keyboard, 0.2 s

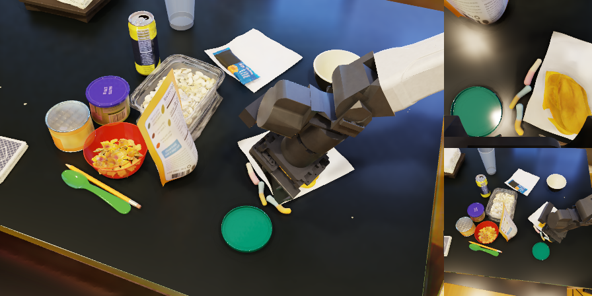R 114 652 457, -35 90 24, 67 6 74, 47. Camera 712, 0 76 65, 100 0 0

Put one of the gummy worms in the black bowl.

> f4 s4 k1 l1 z2
